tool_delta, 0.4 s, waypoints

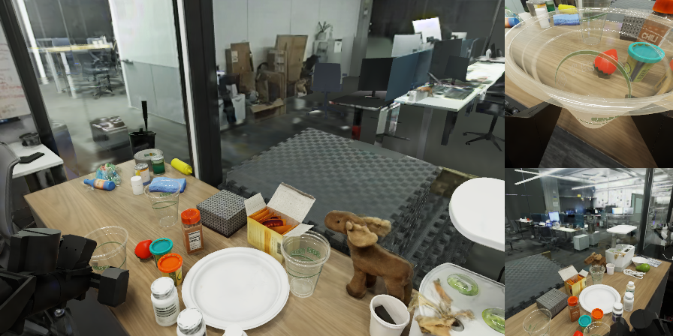R -308 474 481, 24 50 83, 96 0 -28, 76. Camera 510, 0 44 90, 100 1 0

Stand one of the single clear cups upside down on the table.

R501500501500501500485
